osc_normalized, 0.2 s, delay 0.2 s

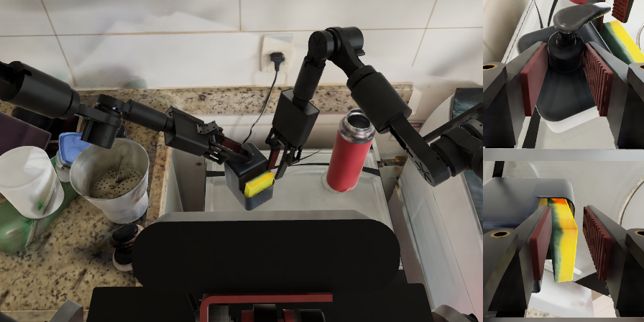R 527 -69 59, -13 22 -97, -81 -58 -2, 27. L 560 21 84, 15 -74 -66, -98 -19 -2, 30. Camera -152 12 941, 63 1 -78, -1 -100 -2

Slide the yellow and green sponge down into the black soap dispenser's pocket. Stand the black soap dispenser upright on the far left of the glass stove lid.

[-0.136, -0.045, 0.161, 0.012, -0.009, 0.011, -0.16, -0.001, -0.007, 0.000, 0.009, 0.000, 0.000, -0.75]
